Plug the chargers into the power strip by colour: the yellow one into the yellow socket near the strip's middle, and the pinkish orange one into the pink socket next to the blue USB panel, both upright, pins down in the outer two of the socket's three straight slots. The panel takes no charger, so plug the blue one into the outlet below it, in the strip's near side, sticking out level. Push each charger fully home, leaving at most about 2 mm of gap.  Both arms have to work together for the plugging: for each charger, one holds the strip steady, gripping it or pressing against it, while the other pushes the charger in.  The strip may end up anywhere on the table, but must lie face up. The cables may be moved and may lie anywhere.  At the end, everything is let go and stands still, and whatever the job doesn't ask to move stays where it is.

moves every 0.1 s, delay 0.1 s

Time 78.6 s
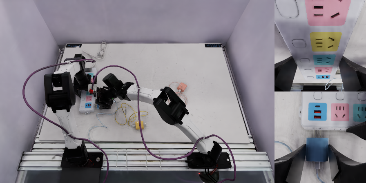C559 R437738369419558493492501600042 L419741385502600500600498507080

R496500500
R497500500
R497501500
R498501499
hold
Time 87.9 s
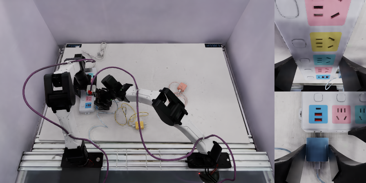C559 R436739368419558495494500600042 L419741385502600500600498507080

R493498499
R493498500
R493499500500498502490
R493499499500498502490
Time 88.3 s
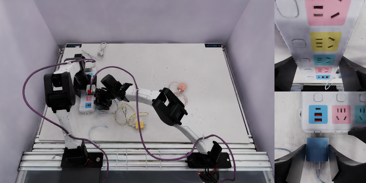C559 R435739368419559494494501600042 L419741385502600500600498507080

R495499498500498502490
R497499498
R498499498
R498499498
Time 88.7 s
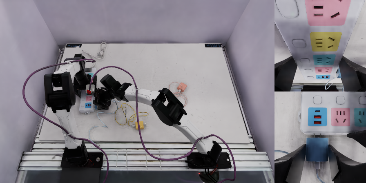C559 R435739368419558494493501600042 L419741385502600500600498507080

R498499498
R498499499
R498499499
R498499499
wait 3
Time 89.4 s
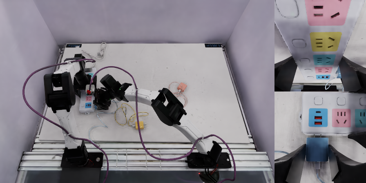C559 R434739368418557493492501600042 L419741385502600500600498507080

R491491495502498504490 L507500500500499497490
R483483492503497507490 L513500500500498494490
R473474487505494511490 L522499501500496490490
R466466484506493514490 L529498501500495487490
R463463484506492516490 L532498501500495486490
R460456481507491518490 L538497501499493484490
R458452479508490520490 L543496501499492481490
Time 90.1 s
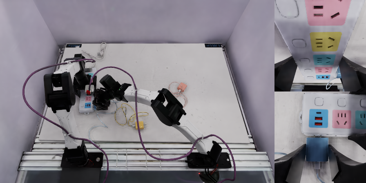C559 R433739368418557493492501600042 L418741385502600500600498505080

R457448477509490521490 L547496501499491480490
R455444476509489522490 L549495502499490479490
R455445476509489522490 L549495502499490479490
R455445476509489522490 L549495501499490479490
R455445476509489522490 L549495502499490479490
R455445476509489522490 L549495501499490479490
R455445476509489522490 L549495501499490479490
R455445476509489522490 L549495501499490479490
R455445476509489522490 L549495502499490479490
R455445476509489522490 L549495501499490479490
R455445476509489522490 L549495501499491479490
R455445476509489522490 L549495501499490479490
R455445477509489522490 L549495502499490479490
R455445476509489522490 L549495501499490479490
R455445476509489522490 L549495502499490479490
R500500500500500500490 L500500500500500500490
hold
R498499499 L501500500
R498498498 L503500500
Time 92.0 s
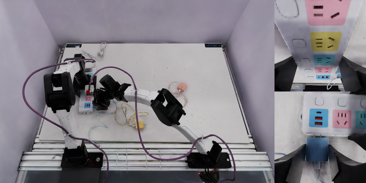C559 R433739368418557493492501600042 L418741385501600500600499505080

R498498498 L503500500
R496502493499501501490 L510499500500498496490
R493506489 L517499500500497493490
R483496485501499505490 L526498501500495489490
R472486482503497510490 L536497501500494485490
R472485482503497510490 L536497501499494485490
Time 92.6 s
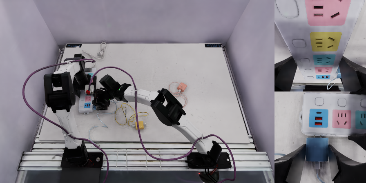C559 R433739368418556493492502600042 L418741385501600500600499505080

R467476478505495513490 L543496500499492481490
R462469475507493516490 L550494500499491479490
R458463473508491518490 L555493501499490476490
R458463473508491518490 L555494501498490476490
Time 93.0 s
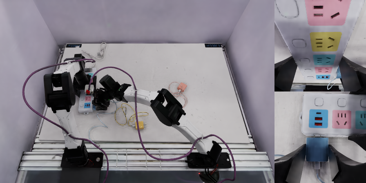C559 R432739368417556493493502600042 L418741385501600500600499504080

R455458471509491520490 L559493501498489475490
R453454470509490522490 L562492501498489473490
R452452468509489522490 L565492502498488472490
R454452469509489522490 L563492502499489473490
R454452469509489522490 L563492502499489473490
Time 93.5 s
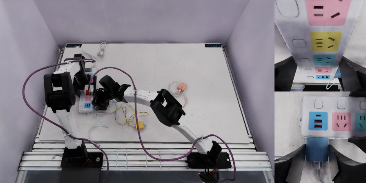C559 R432739368417555493493502600042 L418741385502600500600498505080

R454452469509489522490 L563492502499489473490
R454452469509489522490 L563492501498489473490
R454452469509489522490 L563492501498489473490
R454452469509489522490 L563492501498489473490
R454452469509489522490 L563492501498489473490
R454452469509489522490 L563492501498489473490
R454452469509489522490 L563492501498489473490
R454452469510489522490 L563492502498489473490
R454452469510489522490 L563492502499489473490
R454452469510489522490 L563492502499489473490
R454452469510489522490 L563492502499489473490
R500500500500500500490 L500500500500500500490
hold
R499499498 L502500500
R499499497 L503500500
R499499497 L503500500500500499514
R499499498 L503500500
R499499498500500501520 L503500500
R500500498500500500520 L503500499
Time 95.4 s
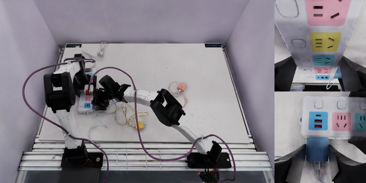C559 R431739368417555493493502600042 L418741385501600500600499505082

R500500498500500500520 L503500500
R506507499499502496500 L503500499
R512511503498503493500 L503500499
R513512504498504493500 L503500500
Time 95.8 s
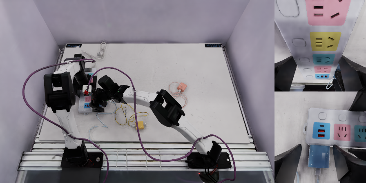C559 R428736366414550491489499599062 L418741385501600500600499505082

R513512504498504493500 L503500499
R515499504498504493500 L503491499
R516485503498503494500 L502482499
R516470502499502496500 L501474500
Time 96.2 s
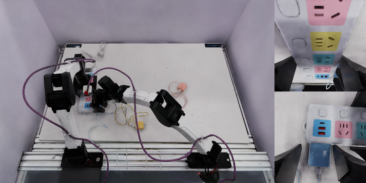C559 R430738365416554492491502600062 L419741385502600500600498505082

R515456504 L500466501
R517439508 L500448494504501500479
R520431511 L500434485506501500479
R530429516500504500500 L502428480513504500484
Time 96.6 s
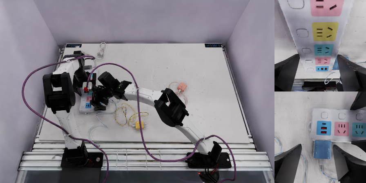C559 R434725365417555492492502600062 L420731385504600502600496505063

R536428520501506500500 L504430480519505500500
R541437519500508500500 L502456484514505501500
R541448517500508500500 L500482489506505501500
R539462515499509499500 L496502497500504502500
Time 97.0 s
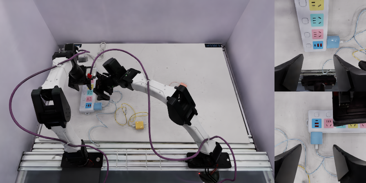C559 R443703371415553499499500600062 L422710381506598521600494502062

R529483510498507497500 L494512498496503502500
R531490510497508496500 L494512498496502502500
R534490511497509496500 L494511498496502502500
R542485512497511496500 L494510498497502502500
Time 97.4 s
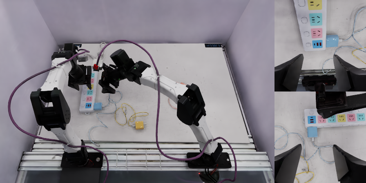C559 R451697373416555503504501600062 L422712380506598520600493501062

R533482512499509498500 L495506499
R534478512500510499500 L496502499
R536481510499510499500 L497499501
R543486510498512498500 L497499501
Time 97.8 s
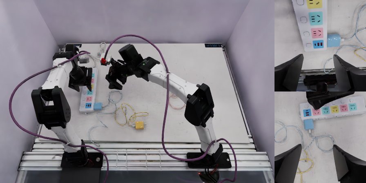C559 R461690376417555510512500599062 L422714380506598517600494499062

R535489510498510498500 L497499501
R536487510499511499500 L498499501
R537488508498511499500
R544491506497513498500
